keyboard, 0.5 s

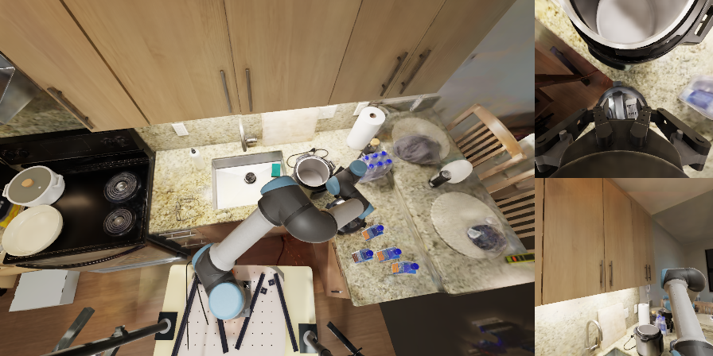R 412 1142 488, 0 100 0, 67 0 75, 55. Camera 1347, 0 89 45, 100 0 0

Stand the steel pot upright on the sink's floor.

> a99 r50 w50 e14
